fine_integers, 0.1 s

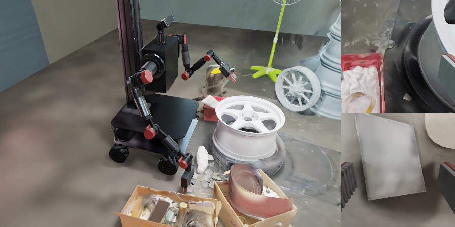R 374 -427 29, 0 0 -100, -12 -99 0, 61. L 542 398 503, 73 0 -68, 2 -100 1, 70. Base. Camera 629 -1595 1467, -25 79 -56, 95 31 0
37428,-42746,2870,31325,-1826,8,6055,54186,39759,50289,28783,353,12449,7000,0,0,0

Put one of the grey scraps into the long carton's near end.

37484,-42581,2411,31336,-1982,-160,6014,54183,39750,50308,28768,353,12466,7000,-2,-1,-2
